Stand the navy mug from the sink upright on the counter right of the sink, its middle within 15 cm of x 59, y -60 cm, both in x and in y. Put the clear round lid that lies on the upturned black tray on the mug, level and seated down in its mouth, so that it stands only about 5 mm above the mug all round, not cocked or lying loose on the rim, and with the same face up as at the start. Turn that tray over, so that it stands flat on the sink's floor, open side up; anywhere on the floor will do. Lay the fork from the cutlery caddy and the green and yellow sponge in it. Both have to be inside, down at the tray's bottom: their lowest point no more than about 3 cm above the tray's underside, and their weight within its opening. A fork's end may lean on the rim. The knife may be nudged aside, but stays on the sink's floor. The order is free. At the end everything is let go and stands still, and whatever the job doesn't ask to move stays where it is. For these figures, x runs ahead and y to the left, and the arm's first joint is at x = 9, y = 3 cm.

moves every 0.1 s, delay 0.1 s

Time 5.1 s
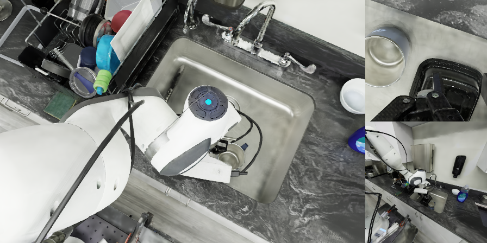C572 R510712296500600498401501517038e442569243

R537536506502497500500
R531529506
R528530508
R525528510
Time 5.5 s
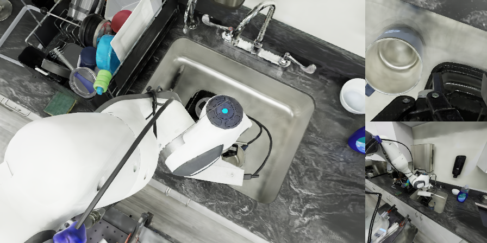C572 R517721296500600498401500515038e449574249

R523526511
R521523510
R519520509
R516514508
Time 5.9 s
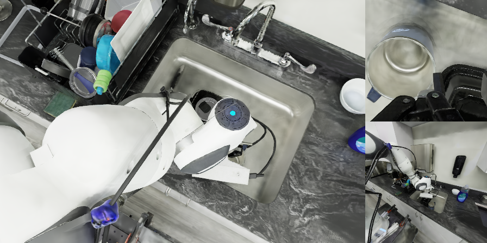C572 R522728297500600498401500515038e454579254

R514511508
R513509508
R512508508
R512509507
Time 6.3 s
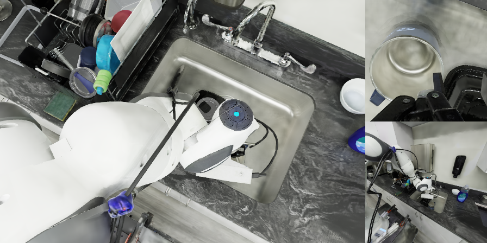C572 R523731298500600497401500515038e456581256

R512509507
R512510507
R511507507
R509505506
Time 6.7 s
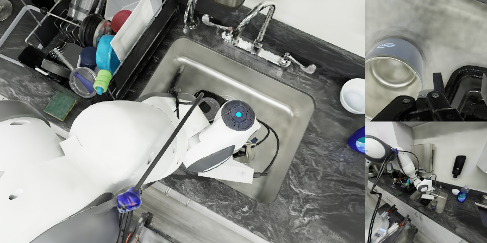C572 R525733298500600497401500515038e458583257

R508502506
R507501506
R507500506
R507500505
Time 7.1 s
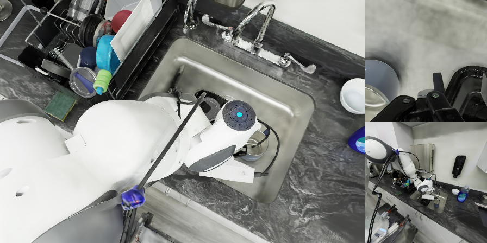C572 R525733299500600498401500515038e459584258

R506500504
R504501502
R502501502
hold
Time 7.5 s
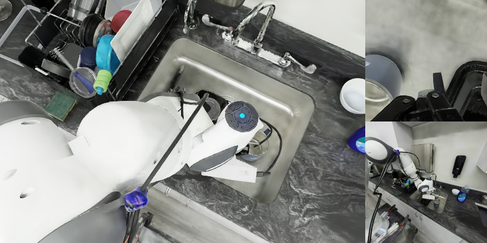C572 R527733300500600499401500514038e459584258

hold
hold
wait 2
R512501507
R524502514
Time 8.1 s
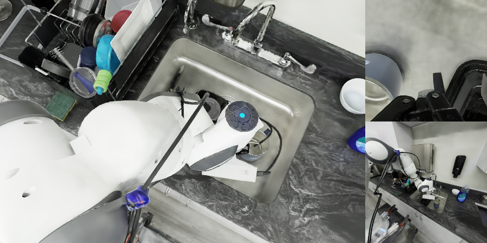C572 R527734301500600500401500514038e460585258

R536505521
R541508523
R542509524
R539518522499500503500
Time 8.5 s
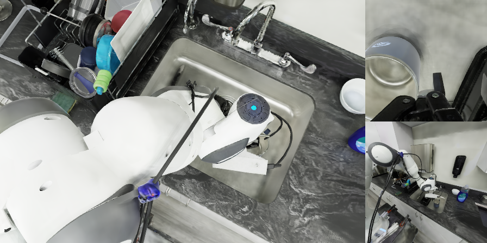C572 R538734307502600501401502514038e464590261

R533523520499500503500
R525524515499500503500
R516526510
R508524506
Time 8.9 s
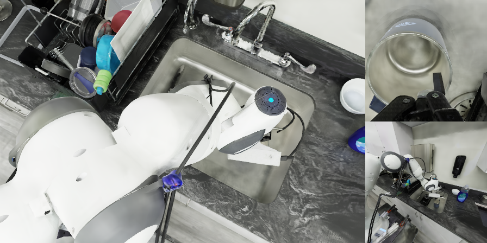C572 R546740312502600501401502514038e470598264

R504521503
R502517502
R501513501
R501510501
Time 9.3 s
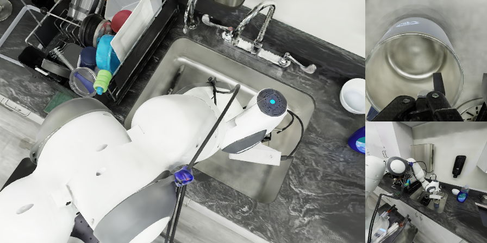C572 R546746313500600500401500514038e472603266

R501509501
R502509501
R502510501
R502508501
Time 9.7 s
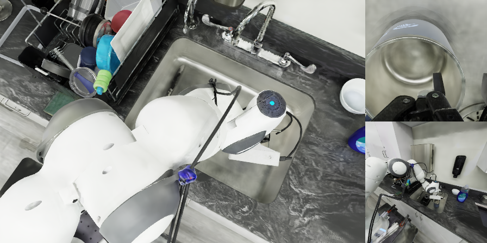C572 R546749313499600500401499514038e473605266

R502505501
R502502501
R502500501
R502499501
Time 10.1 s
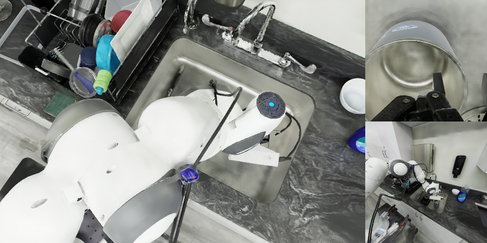C572 R547750313499600500401500514038e474606267

hold
hold
hold
hold
R499501500499500500462
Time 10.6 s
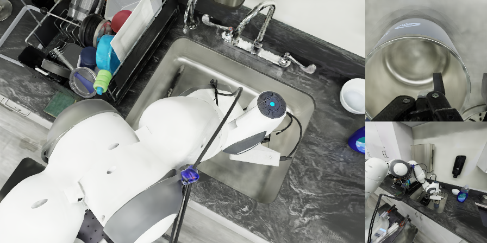C572 R547750313500600500401500514038e474606267

R499500500499500500462
R500500500500500500464
R500500500500500500474
R500500500500500500484
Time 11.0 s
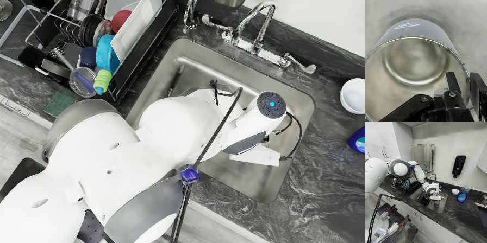C572 R547750313500600500401500514007e474606267

R500500500500500500493
R499500499499500500494
R498501499499500500494
R498501499
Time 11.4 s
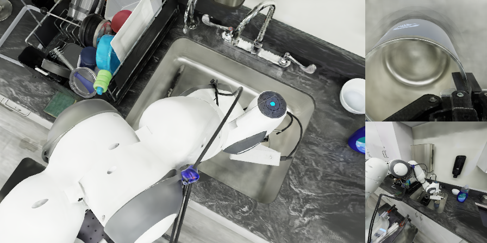C572 R547750314500600500401500514006e474606267

R498501499
R498501499
R498501499
R498501499
R498501499
R498501499
R498501498
R498501498
R498501498
R498501498
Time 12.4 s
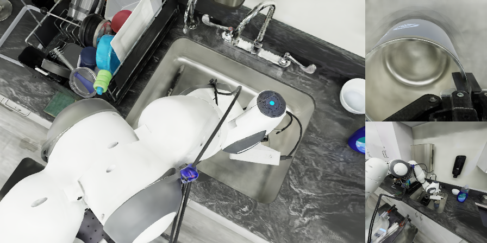C572 R547750314500600500401500514006e474606267

R498501498
R498501498
R498501498
R498501498
R499482498
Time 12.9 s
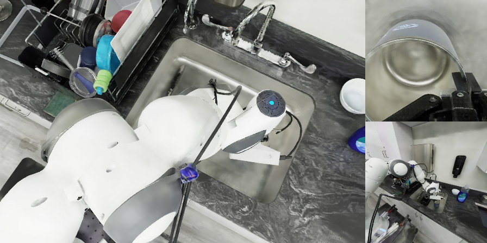C572 R547750314500600500401500514006e474606267

R499464498
R499440498
R498418499
R500425499
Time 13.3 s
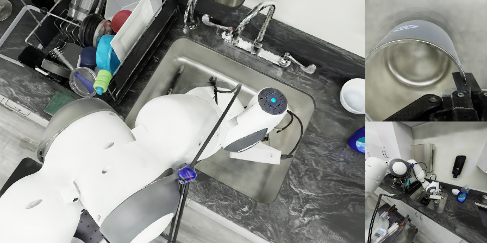C572 R547744313499600498401499514005e472602266

R500416498
R499413496
R504409486
R505427487
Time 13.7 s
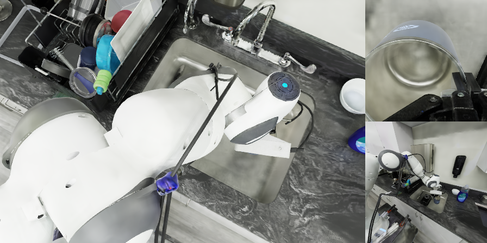C572 R547724314499600498401499514005e467592261

R509427479
R513444470
R518455462
R522463457
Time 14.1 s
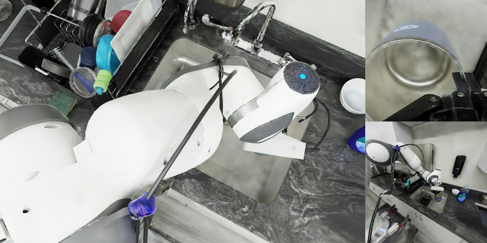C572 R551710307499600498401499516005e463586256

R518470465502498499495
R519475465502497499495
R520478465502497499495
R522480462503497499495
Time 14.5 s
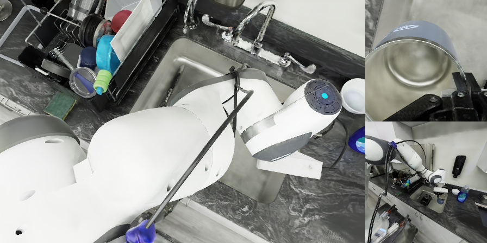C572 R557708296499600497401499517005e464584252

R520480468503497499495
R522480467503497499495
R523480466503497499495
R526481464503497499495
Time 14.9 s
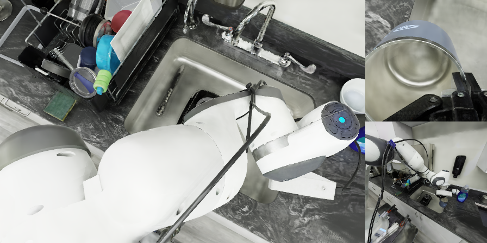C572 R562708285498600497401499516005e466584248

R524481471503497498495
R527481470503498498495
R529482470503498498495
R532483466503497499495
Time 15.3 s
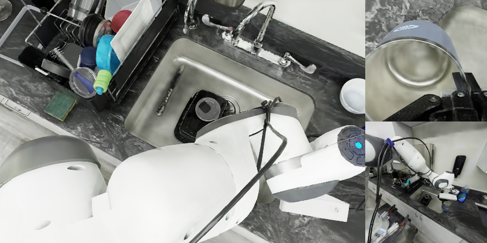C572 R567707274499600497401499516005e468584245

R530484473503497499495
R532486471504498499495
R533487470504498498495
R535487467504498498495
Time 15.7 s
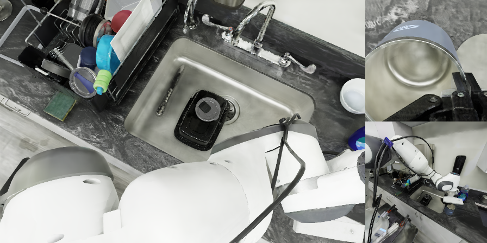C572 R573707264498600496401499516005e471586242

R532486473504498498495
R532488472504498499495
R532490474504498499495
R531491476504497499495
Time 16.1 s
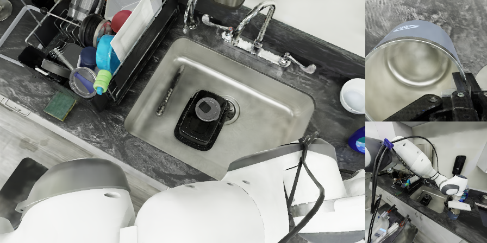C572 R579708254498600496401499516005e475588239

R529491480504497498495
R525495488504498498495
R521498495504498498495
R518500499504498498495
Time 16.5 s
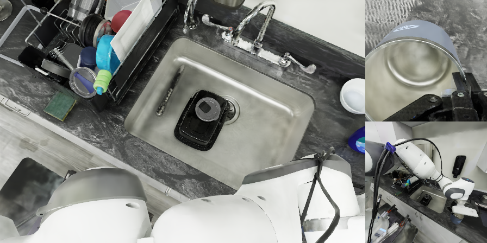C572 R583710247498600496401498516005e478591238

R517499501504498498495
R517497502504498497495
R518495502504498496495
R517497502504498496495
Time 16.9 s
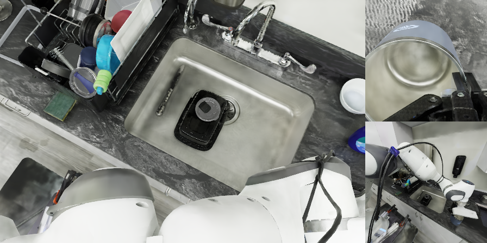C572 R583713247497600496401497516005e479593238

R517500502504498496495
R517502502504498496495
R517502502504498496495
R516502502504498497495
R516502502504498497495
R516502502504498497495
R516501502504498497495
R515501502504498497495
R514501502503498497495
R510501502502499498495
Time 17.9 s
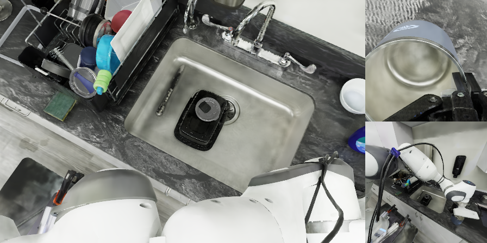C572 R585713247498600498401499514005e480593238

R507500503
R505500503
R505500503
R504500503
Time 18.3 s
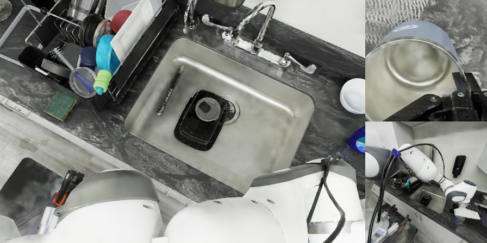C572 R586713247499600499401499514005e481594238

R503500502
R502500502
hold
hold
